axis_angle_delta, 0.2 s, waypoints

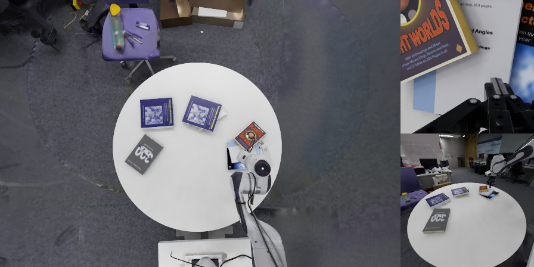R 691 -290 113, 10 -8 -99, -97 -24 -8, 0. Camera 745 2 1168, 10 -1 -99, -4 -100 0

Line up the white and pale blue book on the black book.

position: 1.9 -3.1 0.0; rotation: -0.16 -0.99 0.01 3.4
